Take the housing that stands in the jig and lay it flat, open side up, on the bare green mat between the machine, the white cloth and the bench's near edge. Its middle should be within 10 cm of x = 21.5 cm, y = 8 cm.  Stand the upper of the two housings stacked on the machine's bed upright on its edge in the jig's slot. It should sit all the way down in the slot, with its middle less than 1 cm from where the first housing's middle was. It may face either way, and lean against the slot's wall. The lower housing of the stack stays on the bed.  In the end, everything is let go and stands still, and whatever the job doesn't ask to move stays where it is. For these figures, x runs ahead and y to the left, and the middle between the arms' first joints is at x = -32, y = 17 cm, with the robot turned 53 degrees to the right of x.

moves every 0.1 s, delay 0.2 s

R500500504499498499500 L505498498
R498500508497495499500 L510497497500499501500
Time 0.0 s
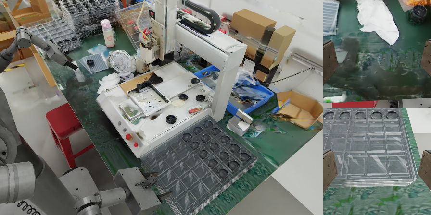C547 R501692335565562544557500418078e380667250 L371693515545583531556500417078e274685455

R499500511496494499500 L513496496501499502500
R499500512495494499500 L514496495
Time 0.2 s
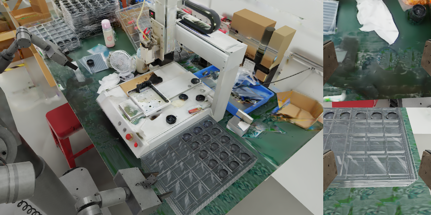C547 R502691336565562545559498419078e382668250 L373693513545584531556500417078e276685456

R499500513495493499500 L514495495501500502500
R499499513496493498500 L513495496
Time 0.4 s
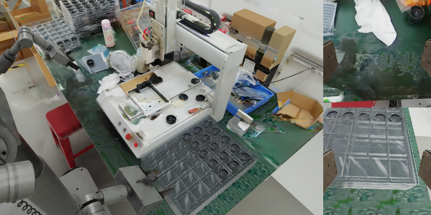C547 R502691338563563546562494422078e386670249 L375692512544584532557502418078e280686459

R498500508497496499500 L510497498
R498501507497496500493 L509497498500499501494
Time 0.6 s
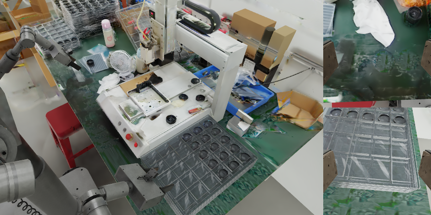C547 R502690341562563547566491425078e389671249 L378691511542585532556503417078e283687460

R499500509497494499493 L511496496500499502494
R499500510496494498500 L514495495
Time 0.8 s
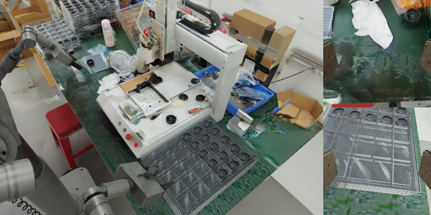C547 R502690343561564547568489427074e392672249 L379690511541585532557503418075e286687462

R498500511496494499500 L514495495501500501500
R498500511496494499500 L514495495501499502500
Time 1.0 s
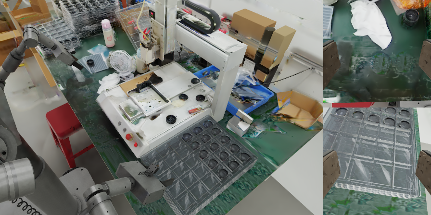C547 R502690345560564548571487430073e396673249 L382689510540586532557504418074e290688464

R499500508497496499500 L511496497
R498500508497496499500 L511496497500500501495
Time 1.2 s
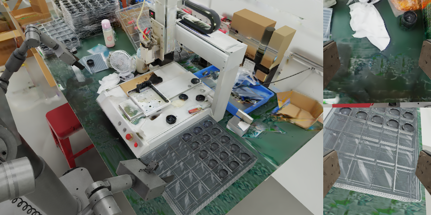C547 R502690347558565549573484434073e399675249 L384689509539586533557506418074e294688465

R498501509496495499500 L512496496500500502495
R499501510496494499500 L514495495
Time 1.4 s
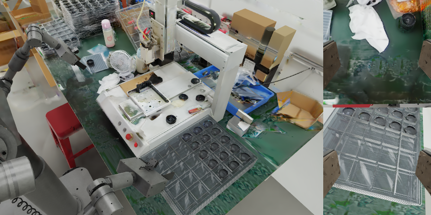C547 R502689349558565550575482436072e402676250 L386688509537587533557506418071e298688467

R499500510496494499500 L514495495501499501500
R498500510496495499500 L514495495
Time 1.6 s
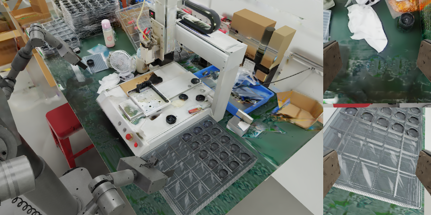C547 R503689351557566550577479440072e406677250 L389687508537587533557507418070e302688468

R498500509497495499500 L513495495501500502500
R499500509497494499492 L513495495
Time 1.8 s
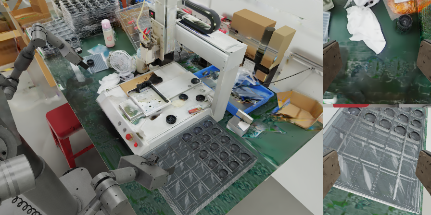C547 R503689353555566550579477443072e409678251 L391686507536587534557508418070e306688469

R499500509496494499492 L514495495500499501500
R498500510496495498500 L514495495500499502500
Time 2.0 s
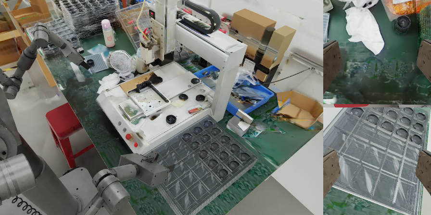C547 R503689355554567551581475447067e413678251 L394685506535587534557509418070e310687470

R498500510496495498500 L514494495
R499501509496494499500 L514494495501500501500
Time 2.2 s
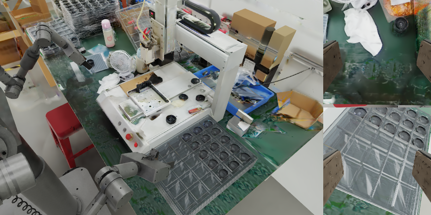C547 R503688358553567552583473451066e416679252 L397685504533588534557510419070e314687470

R499501509497495499500 L513495495
R498500509497495499500 L513495495501499501492
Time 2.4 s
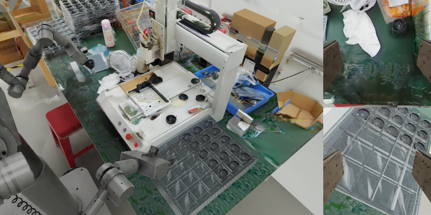C547 R503688360552568552584470455065e420680253 L399684504532588534557511419070e317686471

R498500510496494499500 L513495495501499502492
R499500510496494499500 L514495495
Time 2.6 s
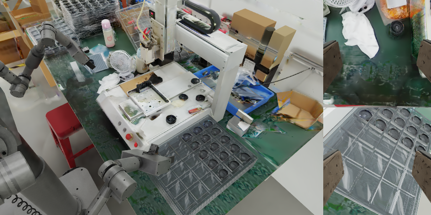C547 R503688362551569552585469458065e423680254 L402683503531588535558512419065e321685471

R499501509496495499500 L514495495500500502500
R499501509496495498500 L513495494
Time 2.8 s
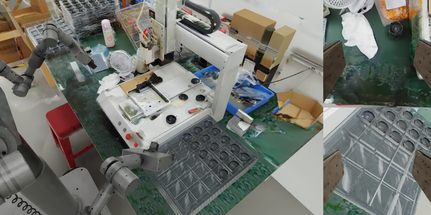C547 R503688364549569553587467463065e427680255 L404682502530589535558513419063e325684472

R498500509496495498500 L514494494501499501500
R498500509496495499493 L513495495501499501495
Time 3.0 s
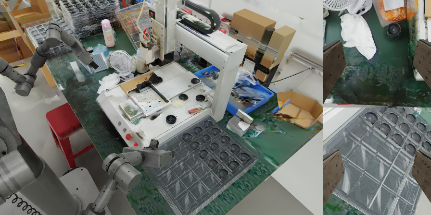C547 R503688366548570553588465467065e430681257 L407681500528589535557514419063e328683472

R499500509496494499493 L514494495501500501495
R499501509496494499500 L514495494501500502500
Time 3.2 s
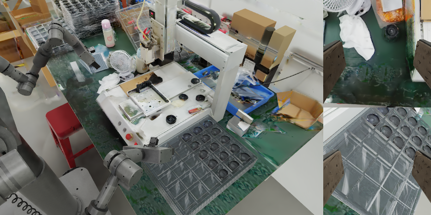C547 R503687368547571552588463471061e434681258 L409680499527589536558515420060e332682472

R498501509496495499500 L513495494
R498500509496495499500 L513495495500499501500
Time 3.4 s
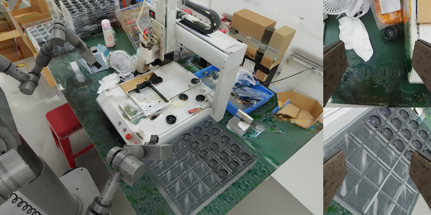C547 R504687370546572552589461475059e437681260 L412679498526590536557516420059e335681472

R498500509497494499500 L513495495e515492505
R499500509497494499500 L513495494501500502500e515492506
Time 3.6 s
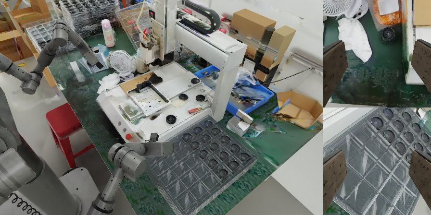C547 R504687372545573552589460479059e441681262 L415678497525590536558517420059e338680472

R499501509496495499500 L513496495
R498501509496495498500 L514495494501499501500
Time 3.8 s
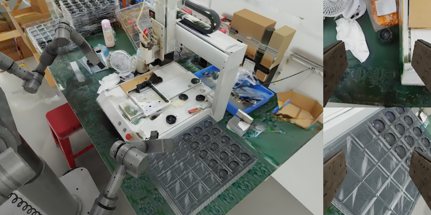C547 R504687374543573553590459484059e444681264 L417678496523590536558517420059e341678473

R498501509496494498500 L514496494501499502500
R499501509496494499500 L514496494
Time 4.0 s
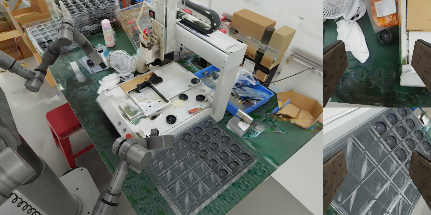C547 R503686377542574553590457488059e447680265 L420677496522590537558519421059e344677473

R499500508496495499500 L513496495500500501500
R498501508496495499494 L513497495500499501493
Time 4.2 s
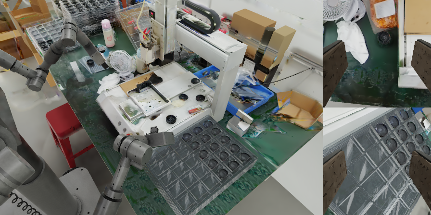C547 R504686379541575552589456493059e450680267 L423676494521590538558520421059e347675473

R498502509496495499494 L514498494501499501493
R498502509496495499500 L514498493501500502500e512491503
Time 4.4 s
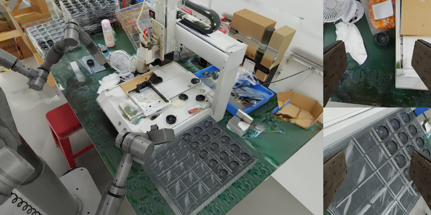C547 R504686381540576552589455498056e452680270 L425676494520591538558520421055e349674473

R499502508496494498500 L514498493e512490504
R499502508496494498500 L514498494501500501500
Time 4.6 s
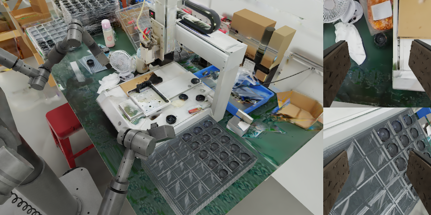C547 R504686383539577551589454502054e455679271 L428676491518591537557521421054e352672473

R498503508497495499500 L513499495
R498503508497495499500 L513499494501499502500
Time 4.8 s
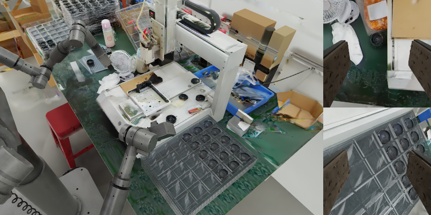C547 R504686385538577551588453507054e457679273 L430676491517591538557522421053e354670473

R498503507496495499500 L513499494
R498503508496495499500 L514498494
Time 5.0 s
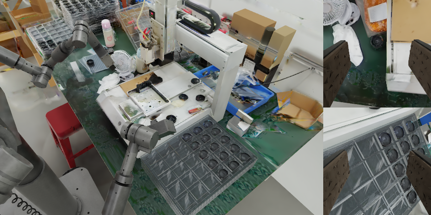C547 R504687387537578551587452511054e459678275 L433676490515591539558524422053e356669473

R498503508496494499500 L514498494501500501500
R498502508496494498500 L514499494501500502500e512488503
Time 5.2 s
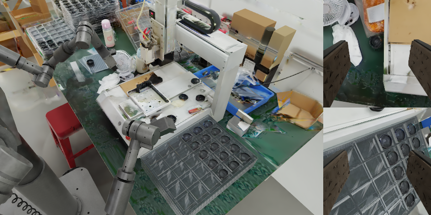C547 R504687389536579550586451515054e461678277 L436676489515591539558524422053e358667472

R499503508496495498500 L513499494e512489503
R498503508496495499494 L513498494501500502493
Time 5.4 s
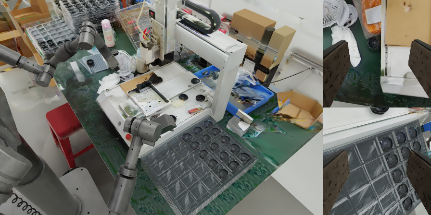C547 R504687391535580550585451520054e463677279 L439677487513591538557525422053e360665472

R498503508496495499494 L513499494501499502493
R498503508496495499500 L514498494
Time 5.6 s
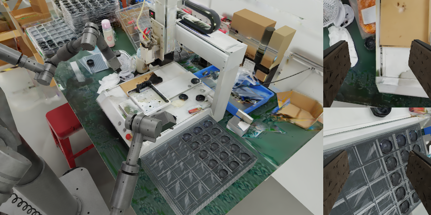C547 R504687393534580549583450524050e465676281 L441676487512591539557526422049e363663473

R498503507496494499500 L514499493500500501500
R498502507496494498500 L514499493501500502500
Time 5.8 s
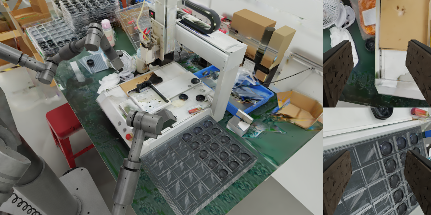C547 R504688395533581548582450528049e467675283 L444676486511591540557527423048e365661472

R499503507496495498500 L513499494
R498503508496495499500 L513498494501500501495e511487502
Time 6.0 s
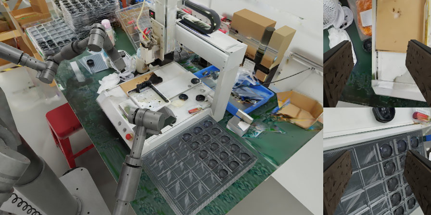C547 R504688397532582547580450533049e469675285 L446676485509591540557528423048e367659471

R498503508496495499500 L514499494501499502495e512485502
R498503508496494499500 L514498495
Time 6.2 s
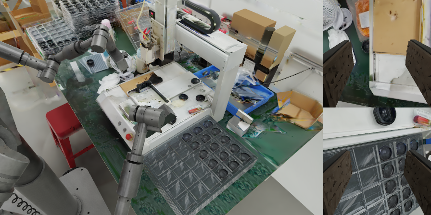C547 R504688399531583546578450537049e471674287 L449677482509592539556528422045e369657471

R498503508496494499500 L514498494501500501500
R499503508496495498500 L514499493
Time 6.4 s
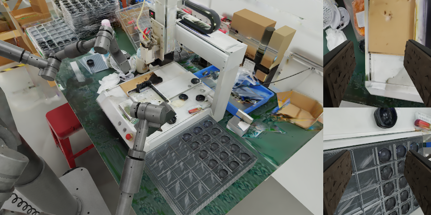C547 R504688401530584546576450542049e472673290 L452677482507591540557529423044e372654471

R499503507497495498500 L513499493501500501500
R498503508496495499494 L513499494501500502500
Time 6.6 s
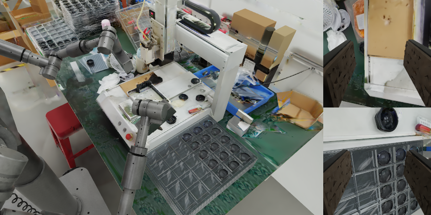C547 R504689403529584545574450546049e474672291 L455677482506591541557530423044e374652470

R498503508495494499494 L514499494
R498502509496494499500 L514499493501500501500
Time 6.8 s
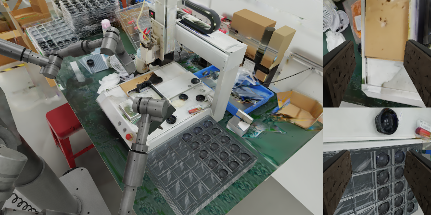C547 R504689404529585544572450549045e475671294 L457677481505591541556531423044e376649469

R498503508496494498500 L513499493e511483498
R498503508496494498500 L514498494501500501500e511482498
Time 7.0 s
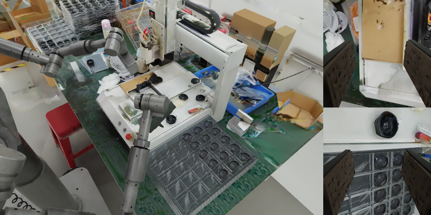C547 R504689407528586543569451554044e476670296 L460677479504591541556532424044e378647468

R498503506497496499500 L511499495
R499503507496495499500 L510500495501499501495
